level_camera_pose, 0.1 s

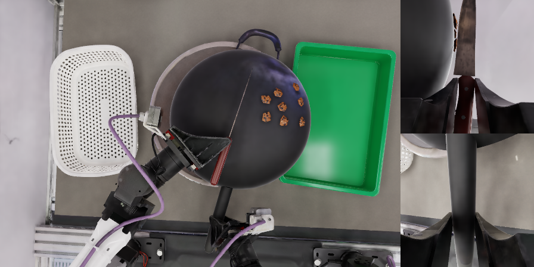R -45 764 -182, -35 59 73, 81 58 -8, 30. L -31 616 12, 76 12 64, 12 -99 4, 24. Camera 857, -12 99 4, 99 12 0
R489691204465559573581558492030 L492654253576512564512401504024

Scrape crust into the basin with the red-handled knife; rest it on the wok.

R489691204465559573581558493000 L492654253576512564512401503000
